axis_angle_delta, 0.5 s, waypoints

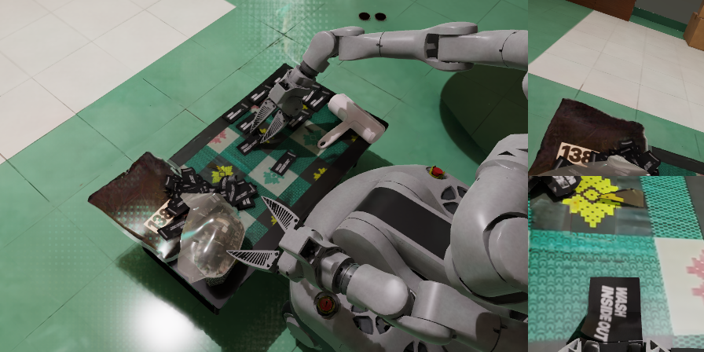R 633 -74 34, 22 55 -80, 97 -7 22, 35. L 349 277 282, 93 2 -37, 14 -95 29, 119. Camera 21 623 1163, 37 -43 -82, -75 -66 2

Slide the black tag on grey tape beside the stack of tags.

right position: 0.2 -1.1 -0.2; rotation: -0.11 -0.60 0.79 0.4; gripper: 3.2
left gripper: 11.9
